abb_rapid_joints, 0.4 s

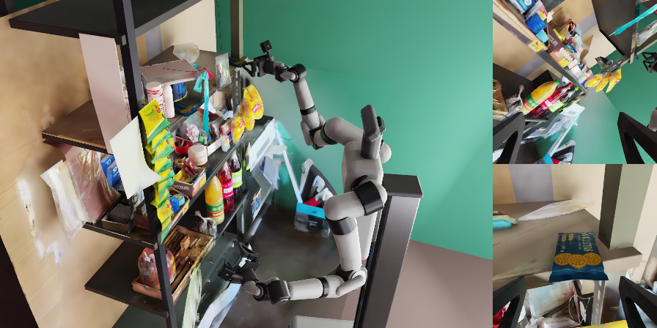R joints -21 39 55 -119 39 71 3, 490 -582 411, 85 -52 -7, -52 -85 0, 81. L joints 21 9 36 -125 39 71 -74, 459 194 36, 53 -83 16, -55 -20 81, 81. Torso joints 707. Base. Camera 283 1335 1197, 10 -82 -56, -99 -12 0
T_ROB_R: MoveAbsJ [-21.1,39.2,55.2,-119.5,39.3,70.7,3.2], vmax, fine, tool0;
T_ROB_R: g_MoveTo 80.5;
T_ROB_L: MoveAbsJ [20.9,8.7,35.8,-125.1,39.0,71.0,-73.9], vmax, fine, tool0;
T_ROB_L: g_MoveTo 80.7;
Set_torso [706.7];
Set_base [0.0,0.0,0.0];

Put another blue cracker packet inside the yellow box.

T_ROB_R: MoveAbsJ [-22.2,40.7,53.7,-115.0,39.0,71.4,2.5], vmax, fine, tool0;
T_ROB_R: g_MoveTo 81.5;
T_ROB_L: g_MoveTo 79.9;
